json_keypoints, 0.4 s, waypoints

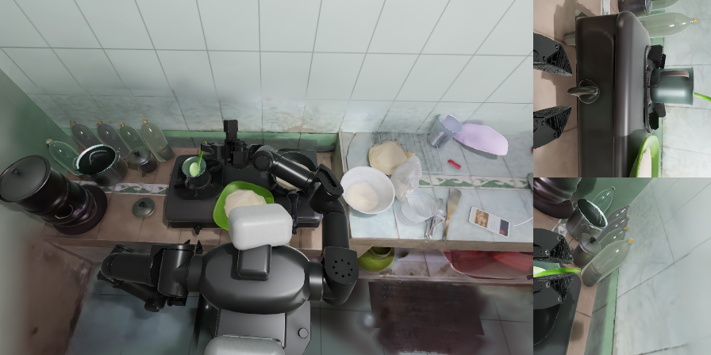R 552 271 397, 50 71 -50, 50 -71 -49, 11. L 207 320 109, 97 0 -26, 0 -100 0, 38. Camera -128 -41 1395, 47 3 -88, 6 -100 0
{"right": {"points": [491.6, 186.5, 457.1, 543.8, 282.2, 404.5, 559.5, 260.1, 389.1]}, "left": {"points": [90.9, 320.1, 139.9, 206.8, 290.8, 108.8, 206.8, 349.0, 108.6]}}

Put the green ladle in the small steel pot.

{"right": {"points": [487.8, 186.8, 417.3, 542.3, 278.2, 361.1, 552.4, 264.0, 351.3]}, "left": {"points": [90.9, 320.0, 139.8, 206.7, 290.6, 108.7, 206.8, 348.9, 108.6]}}
